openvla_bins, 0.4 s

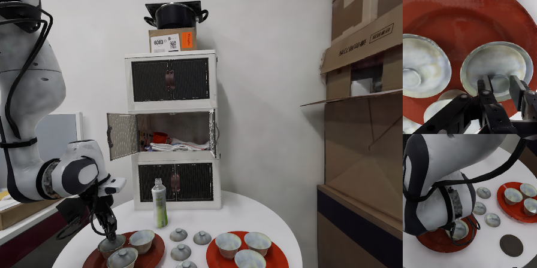R -310 351 598, 16 96 22, -76 -2 65, 26. Camera 459, -4 -100 -6

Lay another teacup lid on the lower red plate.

112 100 140 128 127 128 0
